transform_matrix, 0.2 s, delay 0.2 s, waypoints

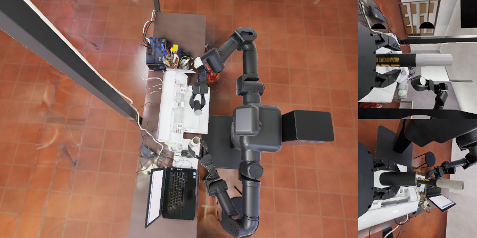R 300 -141 278, -3 63 -78, 100 9 4, 48. L 310 90 232, 65 -76 0, -76 -65 0, 71. Camera 399 186 1367, 2 -21 -98, -100 -8 0
right matrix: -0.092 0.995 -0.029 0.300 0.775 0.090 0.626 -0.141 0.625 0.035 -0.779 0.278; gripper: 0.048
left matrix: 0.000 -0.763 0.647 0.310 -0.002 -0.647 -0.763 0.090 1.000 -0.002 -0.002 0.232; gripper: 0.071

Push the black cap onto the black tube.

right matrix: -0.053 0.999 0.004 0.303 0.428 0.019 0.903 -0.075 0.902 0.050 -0.429 0.384; gripper: 0.006
left matrix: -0.002 -0.766 0.643 0.310 0.003 -0.643 -0.766 0.090 1.000 0.000 0.003 0.232; gripper: 0.072
